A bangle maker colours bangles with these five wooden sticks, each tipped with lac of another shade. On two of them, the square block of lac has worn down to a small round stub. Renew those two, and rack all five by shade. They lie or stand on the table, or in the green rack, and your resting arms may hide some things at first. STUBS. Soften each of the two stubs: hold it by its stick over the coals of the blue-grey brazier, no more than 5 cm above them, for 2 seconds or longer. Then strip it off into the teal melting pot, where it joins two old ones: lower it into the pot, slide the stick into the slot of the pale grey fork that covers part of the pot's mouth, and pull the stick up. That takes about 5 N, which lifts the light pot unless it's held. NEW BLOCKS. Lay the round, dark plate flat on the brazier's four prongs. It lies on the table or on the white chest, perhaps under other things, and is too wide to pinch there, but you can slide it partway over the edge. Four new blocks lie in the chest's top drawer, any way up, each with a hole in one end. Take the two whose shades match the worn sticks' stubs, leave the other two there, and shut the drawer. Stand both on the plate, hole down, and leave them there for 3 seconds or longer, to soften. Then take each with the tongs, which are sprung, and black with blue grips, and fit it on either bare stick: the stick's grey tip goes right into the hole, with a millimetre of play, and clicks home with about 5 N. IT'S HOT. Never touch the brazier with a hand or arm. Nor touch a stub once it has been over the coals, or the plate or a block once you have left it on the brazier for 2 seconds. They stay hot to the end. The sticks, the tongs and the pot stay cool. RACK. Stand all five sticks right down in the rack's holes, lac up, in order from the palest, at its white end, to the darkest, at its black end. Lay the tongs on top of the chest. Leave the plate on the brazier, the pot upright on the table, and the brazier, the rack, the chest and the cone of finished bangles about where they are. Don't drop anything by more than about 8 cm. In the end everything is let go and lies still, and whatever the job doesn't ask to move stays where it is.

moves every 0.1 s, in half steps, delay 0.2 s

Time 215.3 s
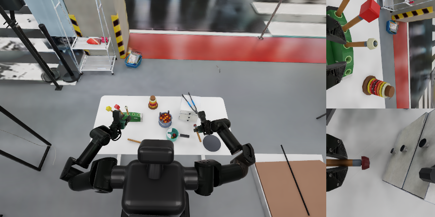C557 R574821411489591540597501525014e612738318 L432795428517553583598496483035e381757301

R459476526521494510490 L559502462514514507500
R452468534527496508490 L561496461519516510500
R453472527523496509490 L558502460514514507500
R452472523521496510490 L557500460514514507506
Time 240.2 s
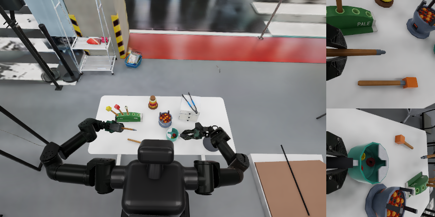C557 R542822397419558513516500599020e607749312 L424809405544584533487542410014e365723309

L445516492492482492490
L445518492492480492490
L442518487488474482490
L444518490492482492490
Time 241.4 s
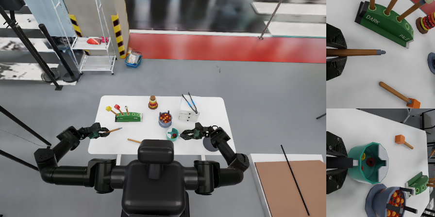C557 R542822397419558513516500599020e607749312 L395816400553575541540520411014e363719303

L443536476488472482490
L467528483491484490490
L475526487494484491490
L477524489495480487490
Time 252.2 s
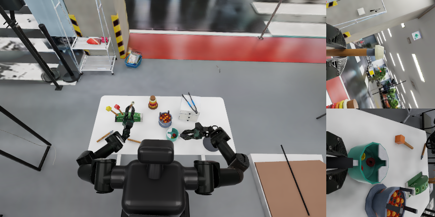C557 R542822397419558513516500599020e607749312 L440786447510483598593538498014e392762318

L540490503516508533490
L542490503514508534490
L540490503516506533490
L541488501517508531490
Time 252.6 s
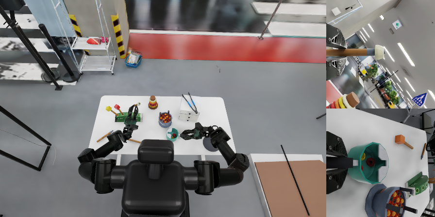C557 R542822397419558513516500599020e607749312 L448783447521475595580560498014e393761321

L542492503515508531490
L540492503515508531490
L542490503517508531490
L540494503518508533490
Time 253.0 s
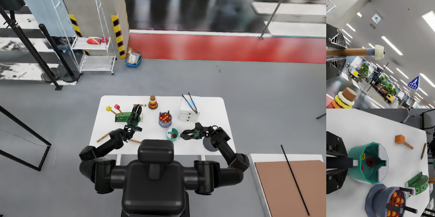C557 R542822397419558513516500599020e607749312 L458781446533470590563577502014e394760325

L542494503518508533490
L540494505517508531490
L542492503517508531490
L540494503518508533490
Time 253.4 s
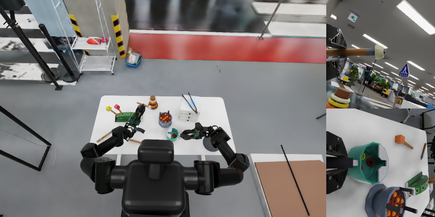C557 R542822397419558513516500599020e607749312 L467780446547469583543590510014e395758329

L542494503517508531490
L542494505519508530490
L542494503519510530490
L540496505519508530490
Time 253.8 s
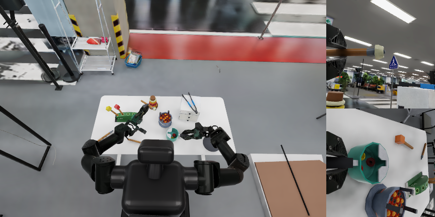C557 R542822397419558513516500599020e607749312 L476779446559470575522595520014e397756333

L538494506519508530490
L542496503519510530490
L540494503519508530490
L540496503519508530490
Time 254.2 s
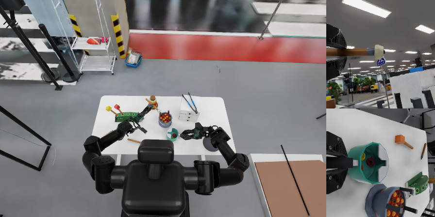C557 R542822397419558513516500599020e607749312 L485778445571475566502594533014e399754337

L541494501519510530490
L540494503519510530490
L538494506521508530490
L538496504521508530490
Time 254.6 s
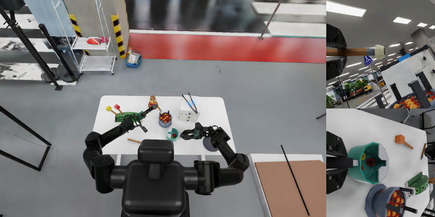C557 R542822397419558513516500599020e607749312 L493779445580484558484587546014e400750342

L539498501519510530490
L535498502521510530490
L535500502521510530490
L533504503519508530490
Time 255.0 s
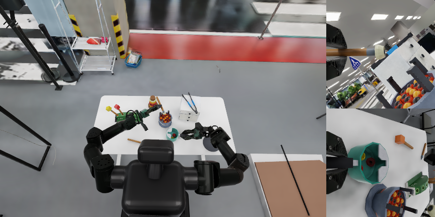C557 R542822397419558513516500599020e607749312 L501779445586495550469574560014e402746346

L533504503521508530490
L533504499521510530490
L531508499519510530490
L522510499519508528490
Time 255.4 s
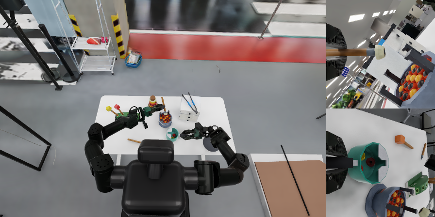C557 R542822397419558513516500599020e607749312 L508781444589508545458555572014e404742350

L520514497518508527490
L512520499509504514490
L506520501
L500524502
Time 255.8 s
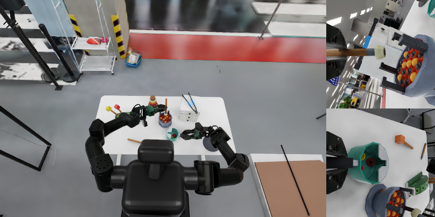C557 R542822397419558513516500599020e607749312 L512784444589520542454537580014e406738354

L500520500
L500514502
L500514502
L500514502
